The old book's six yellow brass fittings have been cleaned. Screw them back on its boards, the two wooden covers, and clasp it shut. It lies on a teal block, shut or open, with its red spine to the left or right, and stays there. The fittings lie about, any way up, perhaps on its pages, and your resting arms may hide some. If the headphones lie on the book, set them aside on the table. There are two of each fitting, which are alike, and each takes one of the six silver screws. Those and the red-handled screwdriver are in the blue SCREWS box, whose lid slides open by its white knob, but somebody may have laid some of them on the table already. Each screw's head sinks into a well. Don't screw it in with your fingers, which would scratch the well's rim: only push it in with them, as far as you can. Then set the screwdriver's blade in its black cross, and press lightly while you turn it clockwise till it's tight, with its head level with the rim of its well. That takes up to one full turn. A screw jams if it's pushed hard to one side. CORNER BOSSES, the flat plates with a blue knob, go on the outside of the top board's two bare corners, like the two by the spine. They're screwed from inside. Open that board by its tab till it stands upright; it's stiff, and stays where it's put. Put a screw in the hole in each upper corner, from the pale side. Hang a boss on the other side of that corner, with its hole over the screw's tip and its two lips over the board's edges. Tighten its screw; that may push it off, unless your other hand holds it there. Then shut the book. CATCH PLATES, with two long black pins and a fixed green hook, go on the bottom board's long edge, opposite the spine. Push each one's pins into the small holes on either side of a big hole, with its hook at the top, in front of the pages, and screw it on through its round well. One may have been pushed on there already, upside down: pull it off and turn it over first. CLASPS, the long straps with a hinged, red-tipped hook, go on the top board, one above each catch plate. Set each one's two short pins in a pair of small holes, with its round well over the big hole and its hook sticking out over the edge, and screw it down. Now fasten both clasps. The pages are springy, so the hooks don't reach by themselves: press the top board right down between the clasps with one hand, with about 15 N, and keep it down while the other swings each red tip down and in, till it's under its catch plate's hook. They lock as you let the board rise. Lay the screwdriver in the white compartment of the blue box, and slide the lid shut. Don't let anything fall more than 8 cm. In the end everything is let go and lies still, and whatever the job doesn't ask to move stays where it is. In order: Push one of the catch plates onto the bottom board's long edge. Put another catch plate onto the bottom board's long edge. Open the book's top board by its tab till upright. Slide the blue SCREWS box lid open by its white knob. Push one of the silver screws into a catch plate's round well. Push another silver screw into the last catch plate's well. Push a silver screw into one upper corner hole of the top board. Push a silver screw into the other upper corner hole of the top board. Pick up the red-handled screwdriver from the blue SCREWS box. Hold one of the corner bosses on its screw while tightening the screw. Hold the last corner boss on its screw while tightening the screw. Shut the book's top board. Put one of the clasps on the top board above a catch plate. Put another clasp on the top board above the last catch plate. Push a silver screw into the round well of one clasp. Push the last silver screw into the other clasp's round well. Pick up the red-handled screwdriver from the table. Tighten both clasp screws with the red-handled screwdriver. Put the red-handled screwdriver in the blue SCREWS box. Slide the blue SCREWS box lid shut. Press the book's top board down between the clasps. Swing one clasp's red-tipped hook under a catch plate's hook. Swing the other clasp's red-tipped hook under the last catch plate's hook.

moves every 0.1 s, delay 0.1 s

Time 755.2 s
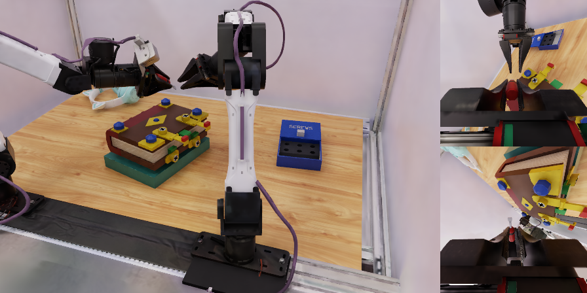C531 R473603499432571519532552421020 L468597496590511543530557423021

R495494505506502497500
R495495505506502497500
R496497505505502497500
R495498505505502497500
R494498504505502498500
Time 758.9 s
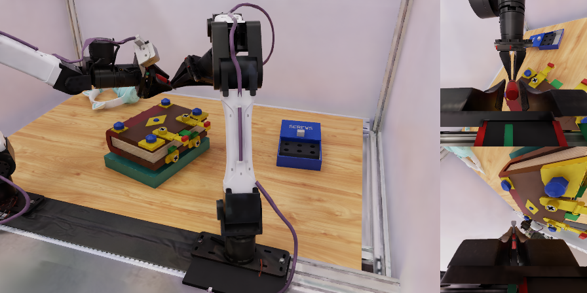C531 R468603500435572525532556423006 L468597496590511543530557423033

hold
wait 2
L491501491498499501500
L484502484497499502500
L480501479496499502500
L482496482496499501500
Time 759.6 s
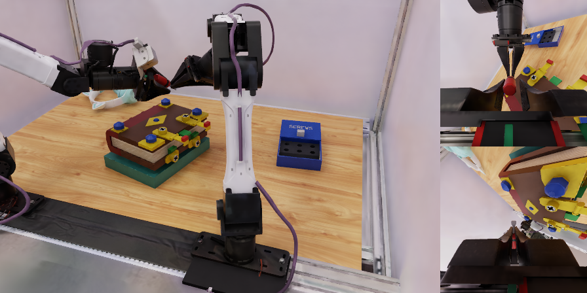C531 R468603500435571525532556423006 L464599495589513544529557423034

L482484480498500499500
L480480480499501499500
L483485483
L489490487
L496501492
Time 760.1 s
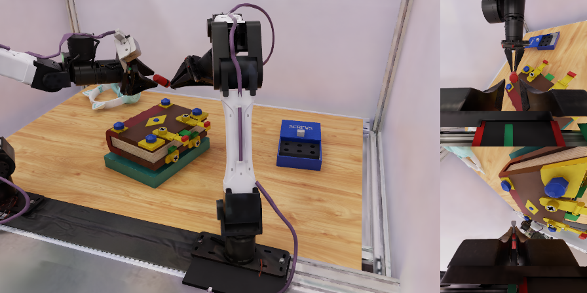C531 R468603500435571525532556423005 L459591490590509543531556423034

L499508495497500503500
L499507495498500503500
L499506495498500502500
L499505496
L499503497
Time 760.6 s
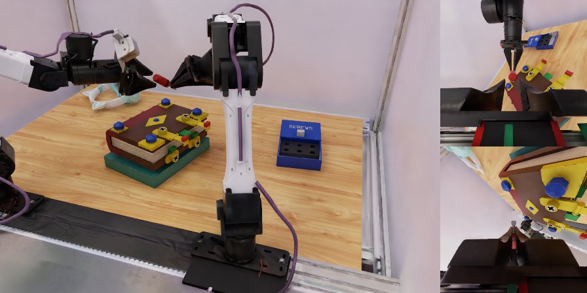C531 R468603500435571525532556423005 L458593489590511543530556423034

hold
L499498499
L499497500
L499496500
L500497500
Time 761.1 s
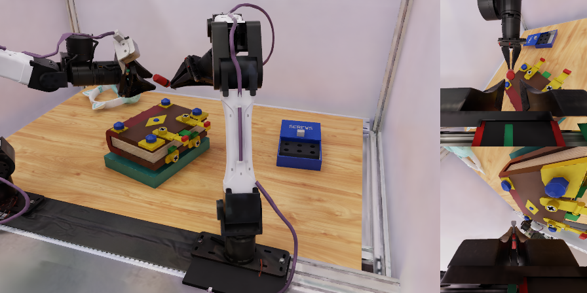C531 R468603500435571525532556423005 L458593488589512543530555422034

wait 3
R512504498498502497495
R525508495496505494495
R536512492494508492495
R544514490493509490495
R551511489493511488495
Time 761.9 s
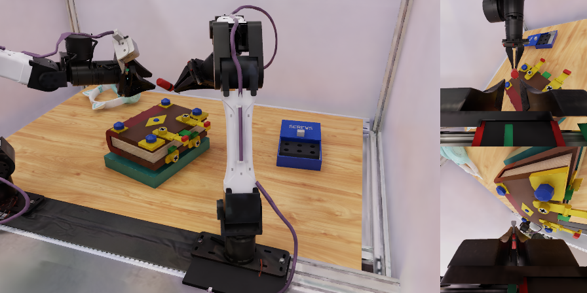C531 R474608499440576523531550419006 L458593488589512543530555422034

R551506488495511487495
R551506485494511487495
R537503486496508490495
R538504487495508490495
R540506486494509489495
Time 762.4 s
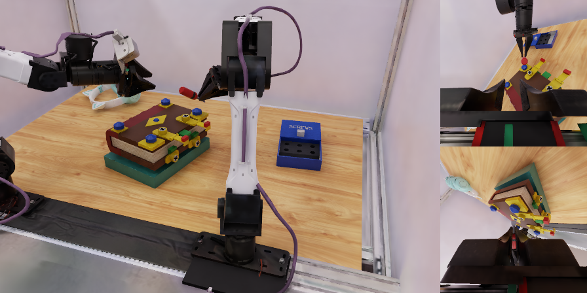C531 R488612497452584525527541413006 L458593488589512543530555422034

R547507485493510487495
R539504487495509489495
R540504486495509489495
R540505485494509488495
R547507484493510487495
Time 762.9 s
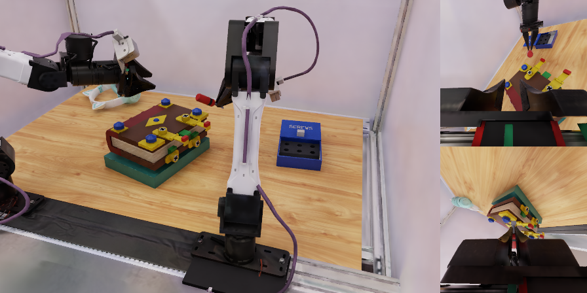C531 R501615494465590524522533408006 L458593488589512543530555422034

R538505486494508490495
R539507486493509489495
R540510485492509489495
R546514484491510488495
R540512485492509490495
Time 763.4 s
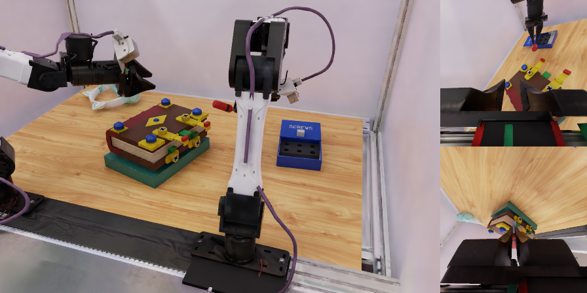C531 R516619492479596521515524404006 L458593488589512543530555422034

R541514485492510489495
R542515485491510489495
R548517485491512487495
R541514488492510489495
R542517488491511489495
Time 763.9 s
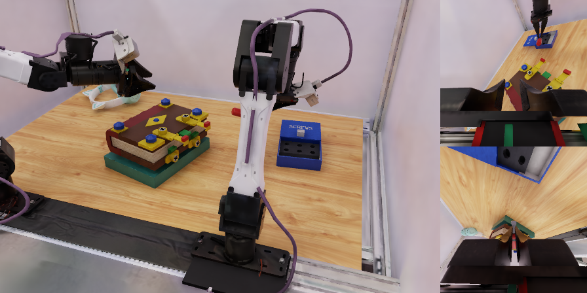C531 R529622488492598518507518402006 L458593488589512543530555422034

R543520488491511489495
R549523487490513488495
R542520489492511489495
R543521489492512489495
R543522488491512488495
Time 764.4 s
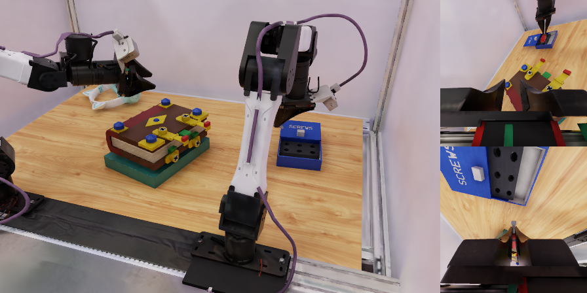C531 R543627485506599511499511401006 L458593488590512543530555422034

R549524487491513487495
R542521488492511489495
R540520488492511490495
R535518489493510490495
R534518490493510491495
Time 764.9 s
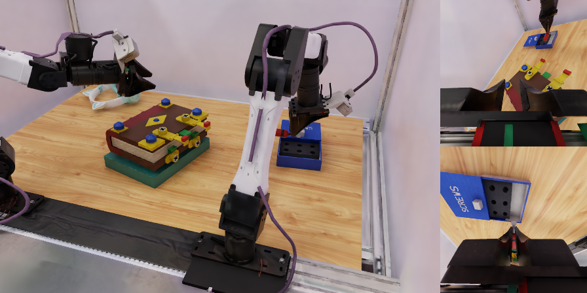C531 R554633483516599503490505401006 L458593488590512543530555422034

R532516490494509491495
R529514490494509492495
R526512491495508493495
R523511491495507494495
R520511491495506495495
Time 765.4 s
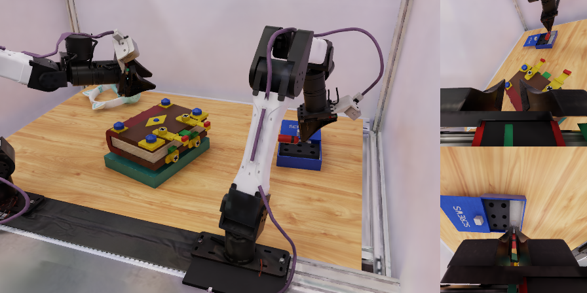C531 R561637482523597499485503401006 L458593488590512543530555422034

R516511493496505495495
R512512494497504495495
R509513495498504496495
R507512495497504497495
R508507496498504497495
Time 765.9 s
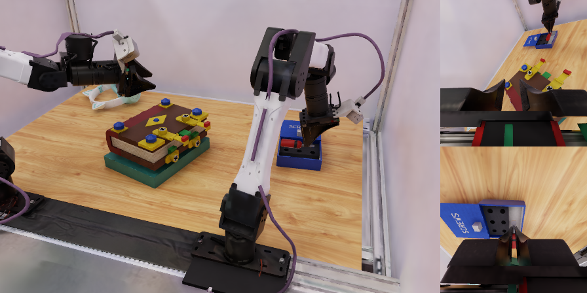C531 R563640481524597498484502401006 L458593488590512543530555422034

R508504497498503496495
R508504496498503497495
R507504495497503497495
R507504495497503497495
R506504495497503498495
